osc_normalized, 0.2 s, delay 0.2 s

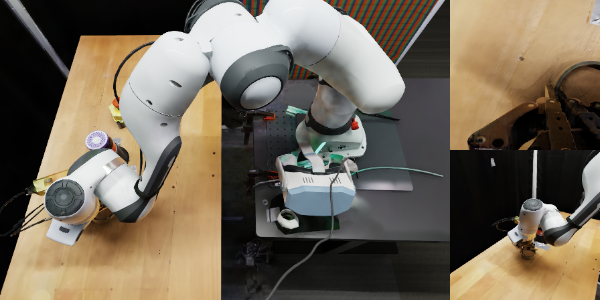R 685 296 24, 31 -14 -94, -84 -51 -21, 4. Camera 266 491 865, 3 -45 -89, -100 -6 0

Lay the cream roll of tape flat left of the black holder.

[-0.010, -0.005, 0.006, -0.012, 0.007, 0.000, 0.31]
